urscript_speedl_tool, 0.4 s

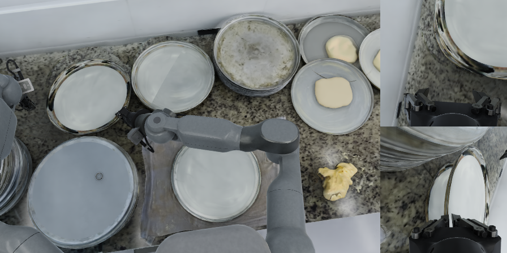R -276 1146 442, -60 69 40, -55 -72 42, 8. L -611 1121 523, -19 88 43, 35 47 -81, 89. Camera 1284, 0 95 33, 100 0 0

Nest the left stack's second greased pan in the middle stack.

speedl(in_tool([-0.002, 0.005, -0.005, -0.01, 0.00, -0.01]), a=5) # right
rq_move(255) # right
speedl(in_tool([0.000, 0.000, 0.000, 0.00, 0.00, 0.00]), a=5) # left
rq_move(0) # left
